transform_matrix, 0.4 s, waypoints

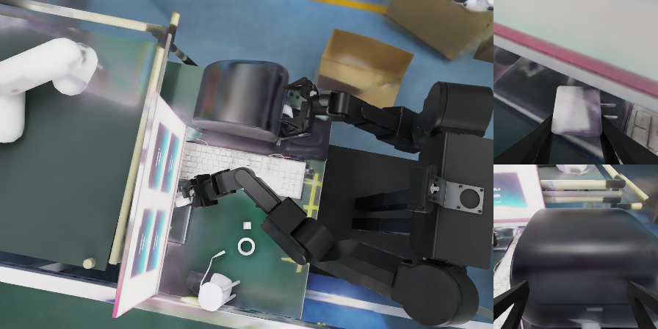R 373 -233 203, 92 0 -38, -1 -100 -2, 99. L 620 88 54, 72 37 -58, 46 -89 1, 45. Camera 424 126 1260, 2 -15 -99, -98 -19 1
right matrix: 0.385 -0.006 0.923 0.373 -0.021 -1.000 0.002 -0.233 0.923 -0.021 -0.385 0.203; gripper: 0.099
left matrix: 0.515 0.458 0.725 0.620 0.275 -0.889 0.367 0.088 0.812 0.011 -0.584 0.054; gripper: 0.045

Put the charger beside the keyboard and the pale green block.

left matrix: 0.559 0.222 0.799 0.462 0.131 -0.975 0.179 0.084 0.819 0.004 -0.574 0.056; gripper: 0.000
